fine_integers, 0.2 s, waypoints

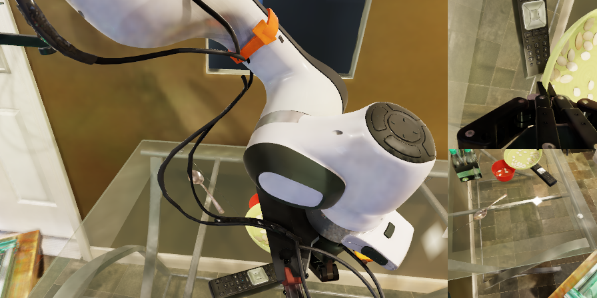R 618 -102 100, 10 35 -93, 23 90 36, 4. Camera 341 -380 543, 33 79 -52, 93 -38 1
61780,-10192,10013,3846,30093,5577,353

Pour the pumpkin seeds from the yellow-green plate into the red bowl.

61640,-10670,10211,4029,30300,5381,0
